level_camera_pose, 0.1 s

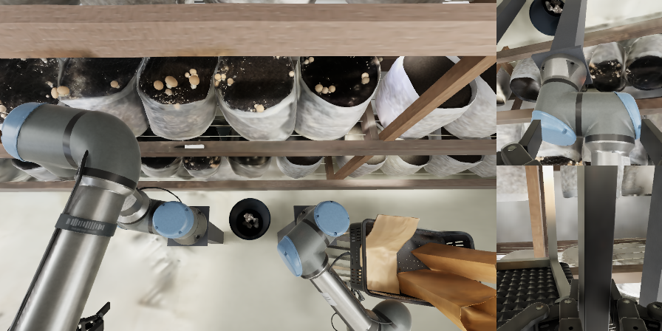R 532 1375 -156, -11 -7 99, -99 0 -11, 27. L -392 661 -111, 21 81 54, -96 7 26, 87. Camera 1931, 0 94 35, 100 0 0
R633844211489493599401500489027 L402665222521581554404507526087

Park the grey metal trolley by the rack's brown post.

R636844214486493599401500486000 L402665222521581554404507526088
